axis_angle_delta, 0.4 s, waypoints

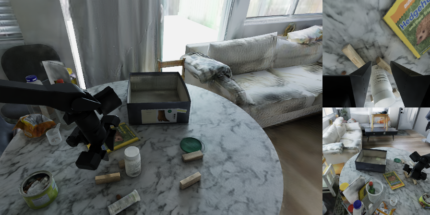R 422 -116 71, 24 -9 -97, 91 36 20, 35. Camera 136 -510 565, 69 46 -56, 57 -82 2

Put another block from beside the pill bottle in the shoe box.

position: -7.1 -0.4 -1.5; rotation: -0.08 0.42 0.90 29.2; gripper: 3.6
